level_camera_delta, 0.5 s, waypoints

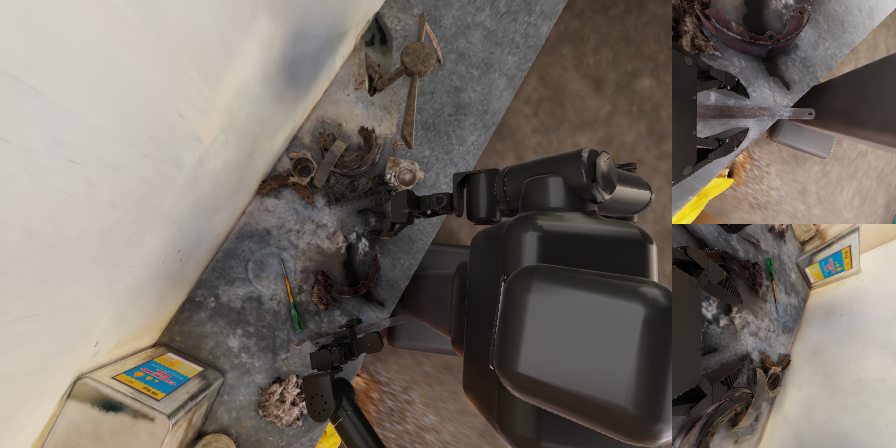R 78 917 171, -84 55 -4, -3 2 100, 94. L 76 1071 -183, 41 90 11, 28 0 -96, 51. Camera 1087, 0 99 16, 100 0 0

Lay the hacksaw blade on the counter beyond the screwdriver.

L502504501500501501461
